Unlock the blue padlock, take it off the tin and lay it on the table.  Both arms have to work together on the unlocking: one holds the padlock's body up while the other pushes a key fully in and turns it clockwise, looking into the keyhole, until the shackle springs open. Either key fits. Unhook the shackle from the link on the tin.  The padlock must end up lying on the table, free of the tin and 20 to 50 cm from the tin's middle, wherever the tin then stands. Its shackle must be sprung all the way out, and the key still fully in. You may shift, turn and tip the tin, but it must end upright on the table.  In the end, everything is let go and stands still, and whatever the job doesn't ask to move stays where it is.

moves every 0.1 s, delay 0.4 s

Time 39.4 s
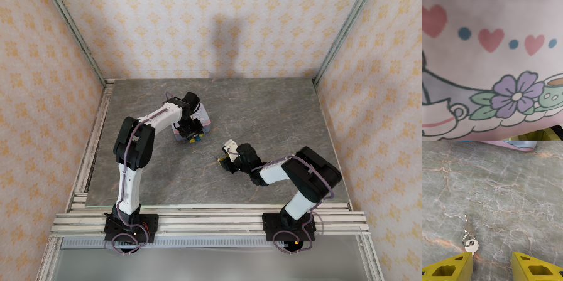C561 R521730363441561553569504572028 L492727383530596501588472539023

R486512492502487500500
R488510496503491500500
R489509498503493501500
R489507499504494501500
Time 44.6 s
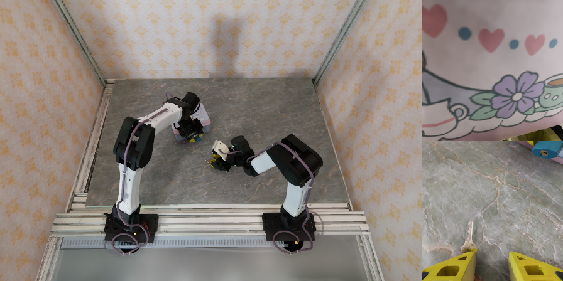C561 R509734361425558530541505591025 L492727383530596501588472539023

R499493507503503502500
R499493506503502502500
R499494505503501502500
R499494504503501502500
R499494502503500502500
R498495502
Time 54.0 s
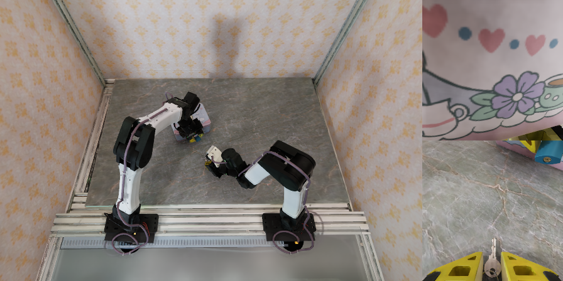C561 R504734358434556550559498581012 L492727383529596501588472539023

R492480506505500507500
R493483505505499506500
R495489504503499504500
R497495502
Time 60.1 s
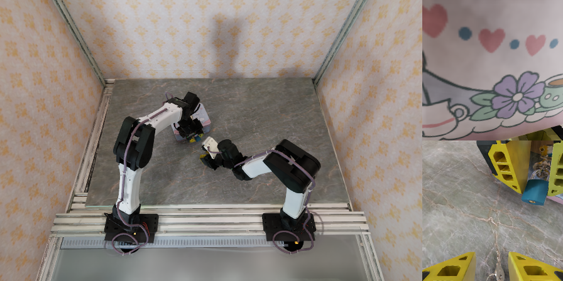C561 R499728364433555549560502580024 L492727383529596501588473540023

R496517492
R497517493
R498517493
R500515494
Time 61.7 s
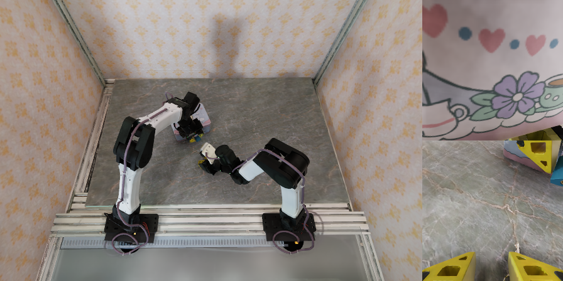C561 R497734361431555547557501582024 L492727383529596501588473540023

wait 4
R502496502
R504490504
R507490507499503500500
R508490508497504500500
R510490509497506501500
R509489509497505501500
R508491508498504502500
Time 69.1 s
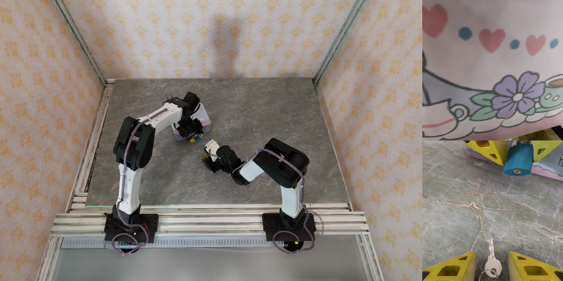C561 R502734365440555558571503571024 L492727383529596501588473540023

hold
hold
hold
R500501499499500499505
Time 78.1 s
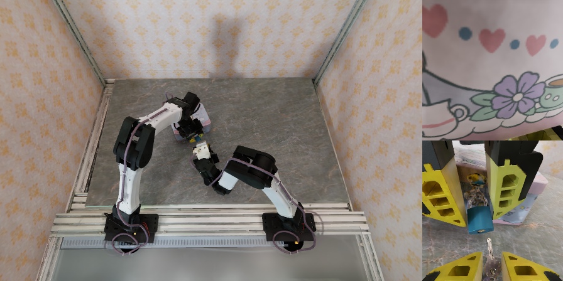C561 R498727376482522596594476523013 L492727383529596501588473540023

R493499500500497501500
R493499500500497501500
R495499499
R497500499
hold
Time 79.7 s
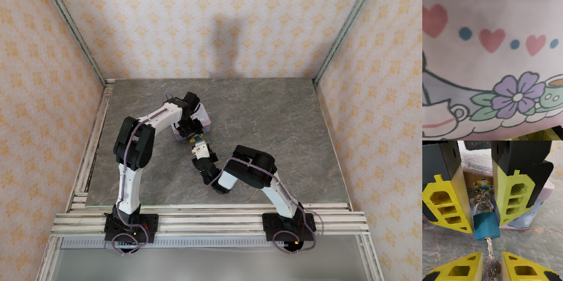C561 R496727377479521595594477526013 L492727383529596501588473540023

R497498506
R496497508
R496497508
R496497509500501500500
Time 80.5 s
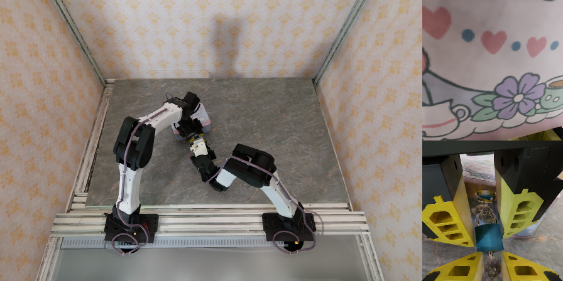C561 R495726380479521596594478525013 L492727384529596502588473540023

R499498504 L502499498
R499498504 L502499498
R499498504 L502499498
R499498503 L502499498
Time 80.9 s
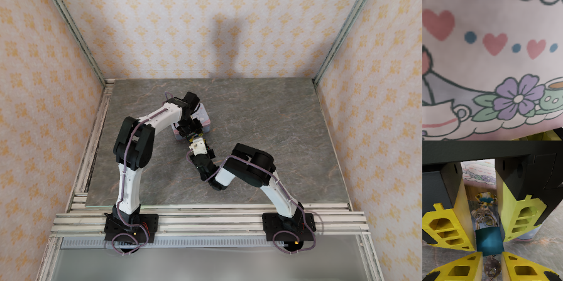C561 R494726380480521596594478525013 L492727384528596503588473540023

R500498502 L502499497
R500500500 L503499496
L503499496
L503499496
L503499496
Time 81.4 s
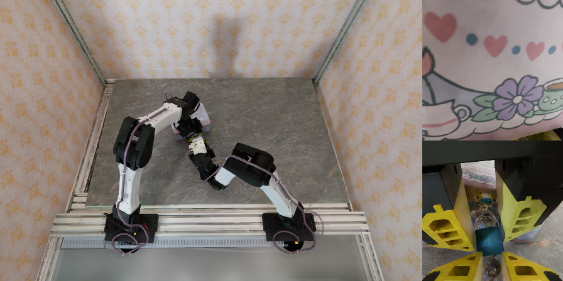C561 R494726381480521596594477525013 L492727385528596503588473540023

R500500500497498506506 L503499496
R500500500493495512500 L502499496
R500500500490493518500 L502500496
R501500499488491522500 L503499496
R502500497486490523500 L504499494497501498490
R501500495486490523500 L504500492496501498490
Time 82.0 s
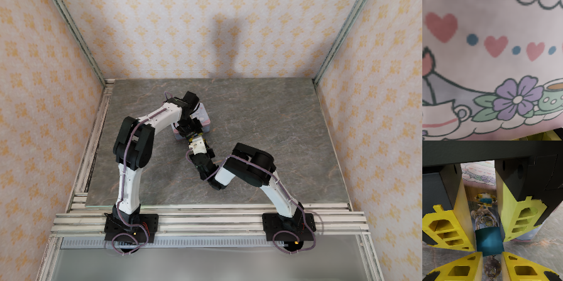C561 R494726381479521595595479525013 L491727385528596504588473540023

R501500495485490524500 L504500492496501498490
R501500495485490524500 L504500492496501498490
R502500494485490524500 L504500491496501498490
R502500494485490524500 L504499491496501498490
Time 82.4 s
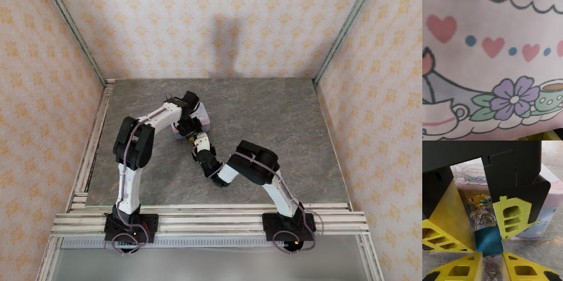C561 R494726382469525592595501532013 L491727386528596505588472540023

R502500493486490524500 L505499490496501498490
R502500493486490524500 L505499490496502498490
R502500492489493518500 L505500490496502498490
R502500492492496512500 L505499490496502498490
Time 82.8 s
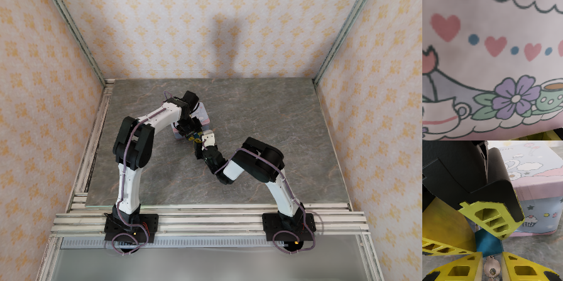C561 R494726383456528585589525538013 L491727387527596506588473540023

R502500492498500501500 L506499490496502497490
R502500492503503493500 L506499490495502497490
R502500492507505486500 L506499490495502497490
R504500493510507481500 L506499490495502497490
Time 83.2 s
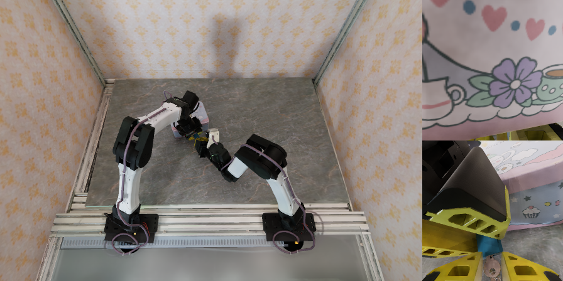C561 R494726383446527580581543540013 L491727387527596506587473540023

R503500494511508478500 L505499491496502498490
R504499496511509477500 L505499493497502498490
R504500497511509476500 L505499495498501498490
R504500498512510475500 L505499495498501498490
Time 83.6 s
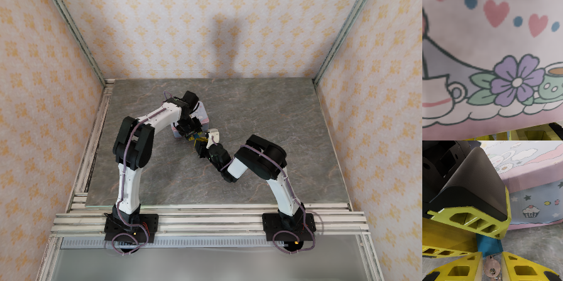C561 R494726383449527581583538540013 L491727386527596505587473540023

R503500498512510475500 L505499496
R503500499512510476500 L504499496
R503500499513509477500 L504500496
R503500498513509477500 L504499496
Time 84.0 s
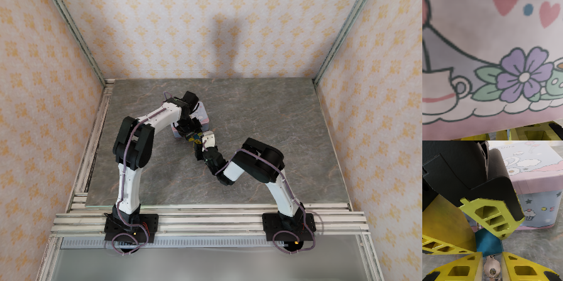C561 R494726382460527587592516537013 L491727385528596504587473541023

R503500499509507483500 L504499496
R503500499506504490500 L504499496
R502500498503502495500 L504499496
R501501498502501498500 L503500497
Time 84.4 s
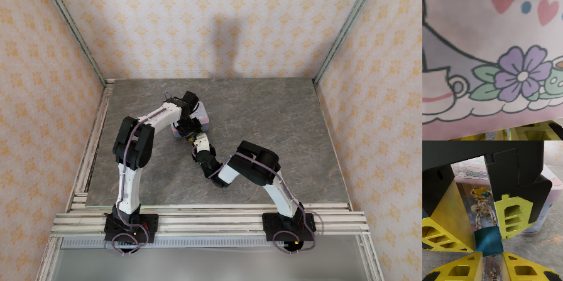C561 R494726381475524594595487529013 L491727385528596503587473541023

R500501498 L503500497
R500501498 L502500497
R500501498 L502500497
R500501498 L502500497
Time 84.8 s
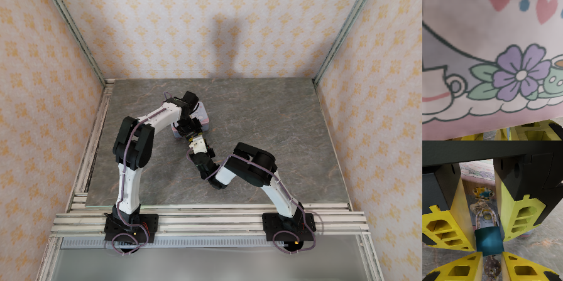C561 R494726381479523595594478526013 L491727385529596503587472541023

R500501498 L502500497
R501501497 L502500497
R501502496 L502500497
R502502495502501500516 L502500497
R502502494501501500516 L502500497
R502502494501501500510 L502500497
R502503495 L498501501
R502503495 L498501501
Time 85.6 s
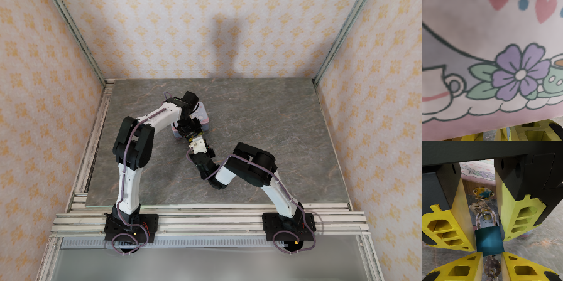C561 R494726381479522595594478526016 L492727385529596503587472541023

R503503496 L498501501
R503503496 L498501501
R503502496 L498501501
R503502496 L498501502
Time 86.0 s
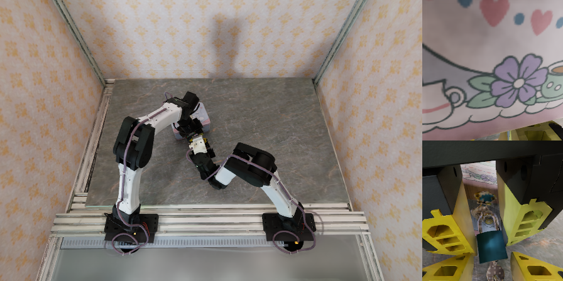C561 R494726381480522595594477525028 L493727384531595501587471540023

R503501497 L498501502
R505497488 L497501502
R508493479500499500500 L497501502
R514487472499497500500 L496500504
R518478469499496501500 L494500510503498501490
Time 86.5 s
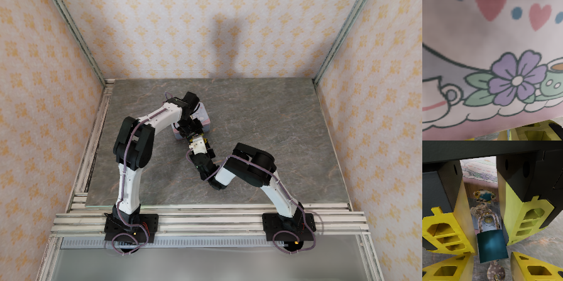C561 R494726381480522596594477525028 L493727383531595501587471540023

R521470470496492504500 L497499512504498501490
R522471471492487505500 L500498511504499501490
R522482467488482505500 L502497512504499501490
R522495463485479503500 L501496512504499501490
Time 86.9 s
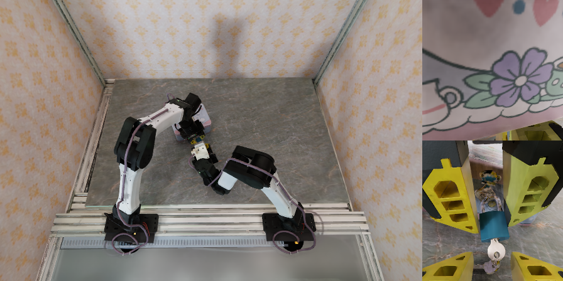C561 R499728373478525594592473528028 L494727381530595498588473539023

R523506461482477500500 L501497510503499501490
R523510459481476499500 L500498508
R521510459481477499500 L499498507
R518511460482478499500 L499498507
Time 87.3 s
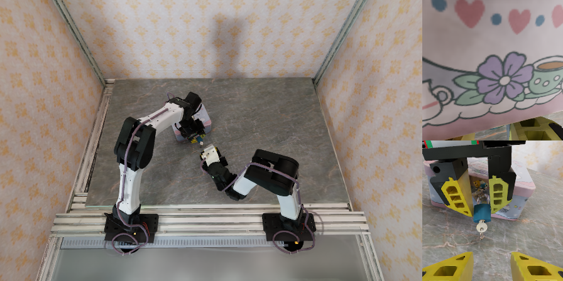C561 R506719363464528589589480542028 L495726382531595500588471539023

R515514465484481498500 L499498507
R514516468485483497500 L498498508
R513516471487485497500 L497499508
R512514474488487497500 L497499508502498502490
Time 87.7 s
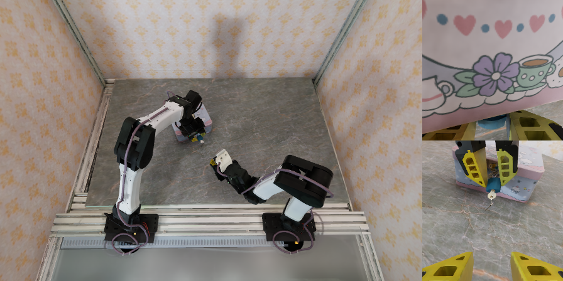C561 R514718353447538576579488561028 L495724383531595500588471539023

R510512477490489497500 L496500508502498502490
R509511479491490496500 L496499509502498502490
R510511481492491496500 L496500509502498502490
R511511482493492496500 L496500509502498502490
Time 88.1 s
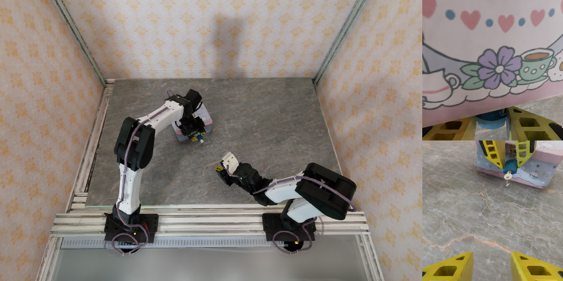C561 R517719347438544565571495571028 L495723383531595499588472539023

R510511484494493496500 L495501509502498502490
R507511486494495496500 L495500509502498502490
R506510489495496497500 L494498509502498502490
R506508490496497497500 L494498509503498501490
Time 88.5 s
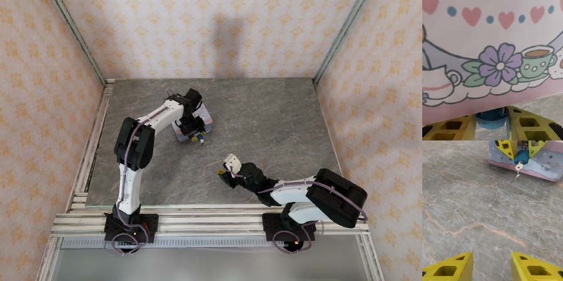C561 R519719344434547559566499575028 L495722383531595499588472539023

R505507491496497498500 L495499509503499501490
R505507492497497498500 L495500508503499501490
R505506494497498498500 L496500508503499501490
R503505495498499498500 L496500508503499501490
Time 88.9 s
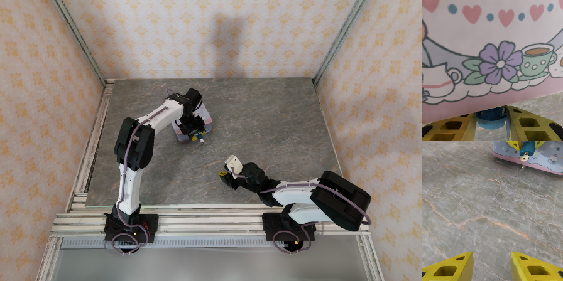C561 R519720343433549556564499577028 L495722383531595499588472539023

R502503497 L496500508503499501490
R501501499 L496500508502499501490
L496500508502499501490
L497500507
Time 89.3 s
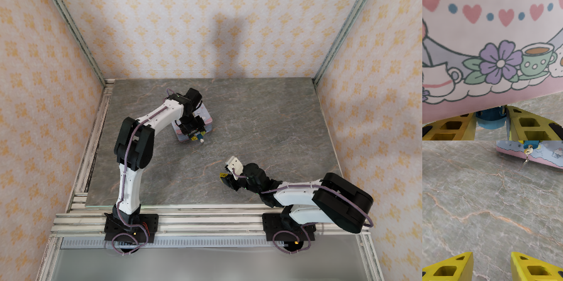C561 R520722341433551554563500578028 L495722383531595499588472539023

L498500506
L499501503
L499501502
L499502501
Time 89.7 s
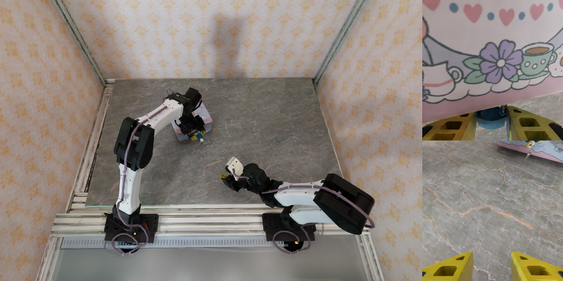C561 R521722340433552553563501578028 L494721384531595500587472540023

L499502500
hold
hold
hold
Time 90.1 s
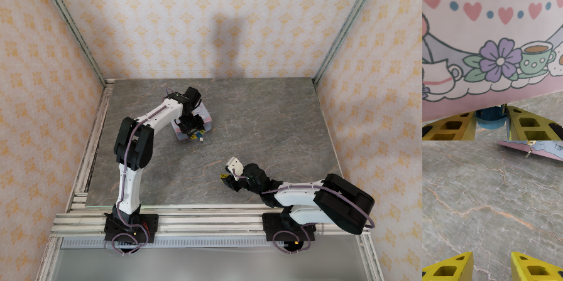C561 R521722340433552553563501578028 L494721384531595500587472540023

L501502499505500506490
L502504499510499512490
L502505499514498516490
L503505498517498518490
L502501500518496518490
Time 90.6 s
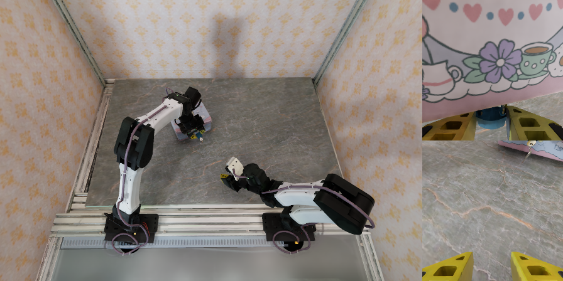C561 R521722340433552553563501578028 L494722385529596501588473540023

L499496504520495518490
L497493506522493517490
L496494505523492516490
L495493505524492516490
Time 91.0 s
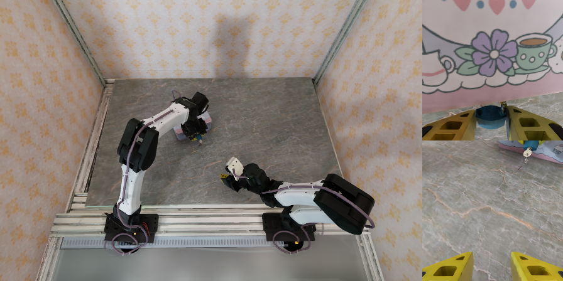C561 R521722340433552553563501578028 L494726384511599512592485535023

L495490506525492515490
L495488507526492514490
L495488508526492514490
L494487508527492513490
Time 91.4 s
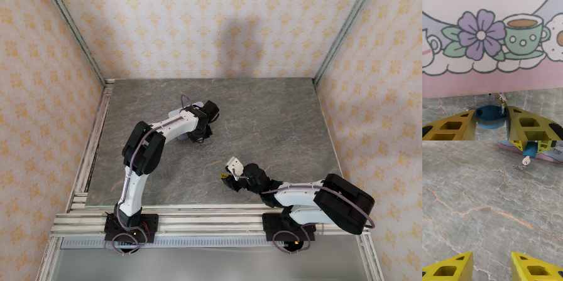C561 R521722340433552553563500578028 L494729384493595529594496535023

L494488508528493512490
L493489507528494512490
L493487506529495512490
L494487506523495508490
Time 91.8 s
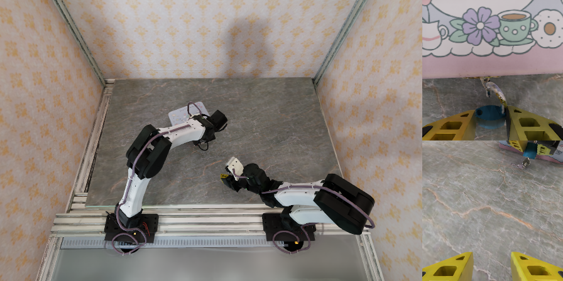C561 R521722340433552553563500578028 L494728386478585548593502538023

L495489504516496505490
L496491503511496502490
L495494500508497502490
L495496499506497501490
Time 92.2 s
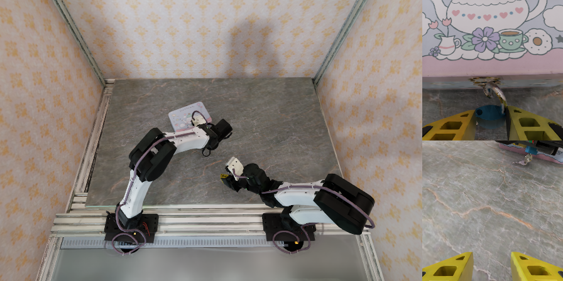C561 R521722340433552553563500578028 L493727388469570564592504540023

L496497498506497501490
L497497497504498501490
L499497498503499500490
L500497498
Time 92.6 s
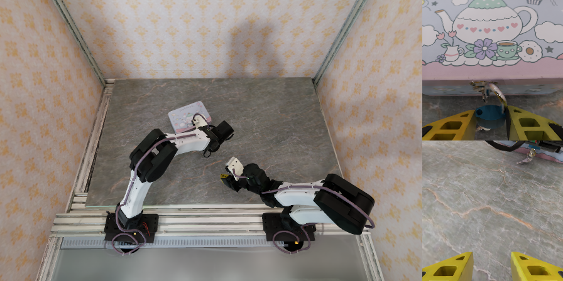C561 R521722340433552553563500578028 L493725389467566568591503541023

L500497499
L501497500
L501496500
L501496500
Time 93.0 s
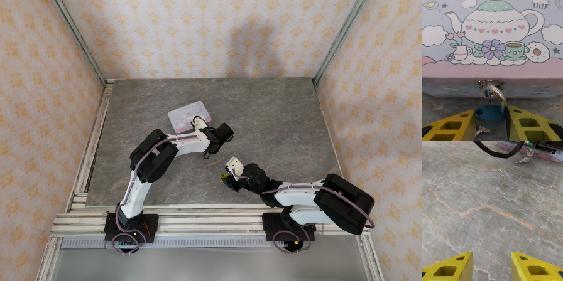C561 R521722340433552553563500578028 L492725389465563569590503543023

L501496500
L501497500
L501497500
L501497500
L501498500
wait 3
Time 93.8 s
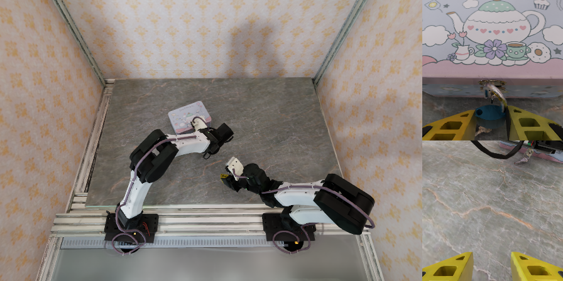C561 R521722340433552553563500578028 L491725389465563570590502543023

hold
L504496489
L508492479
L507491472495498496490
L502493470490494493490
L492499473484490490490
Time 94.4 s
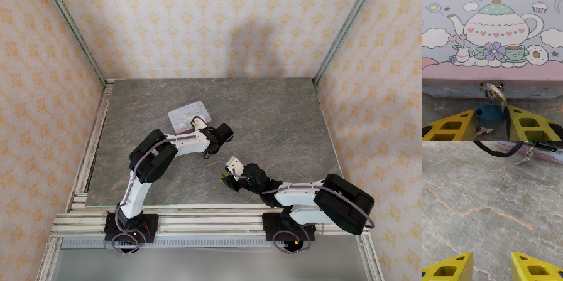C561 R521722340433552553563500578028 L492724388466563570590501543023

L490503475481488488490
L490504475479488486490
L490505475479488485490
L490504474478488484490
